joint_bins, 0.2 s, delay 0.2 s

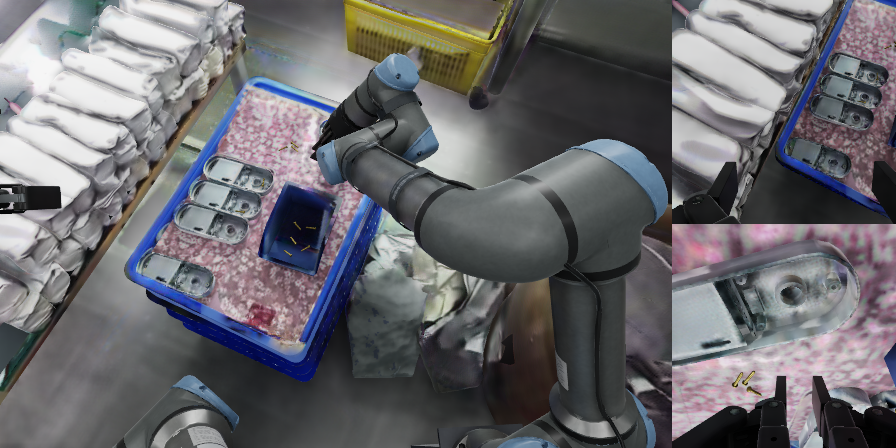R joints -66 -130 -88 -36 117 129, 681 -16 65, 3 51 -86, -98 19 8, 19. L joints -45 -54 -110 -85 70 41, 374 367 438, 48 1 -87, 0 -100 -1, 88. Camera 66 -24 979, 42 -3 -91, -5 -100 1

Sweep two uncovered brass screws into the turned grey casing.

140 108 175 80 98 164 55 128 128 128 128 128 128 255
